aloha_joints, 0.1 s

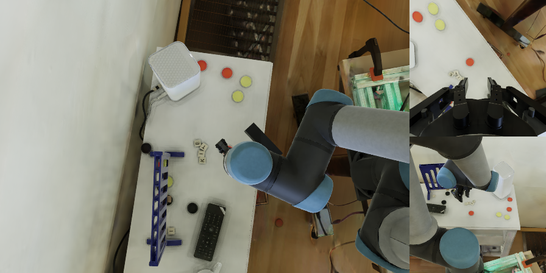R joints -215 -86 142 -147 -89 113, 363 -86 167, 0 1 -100, -54 84 1, 40. Camera 440 -107 1088, -1 -6 -100, -98 18 0
[-3.749, -1.492, 2.484, -2.558, -1.561, 1.966, 0.47]

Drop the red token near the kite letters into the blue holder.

[-3.786, -1.221, 2.501, -2.846, -1.569, 2.428, 0.47]
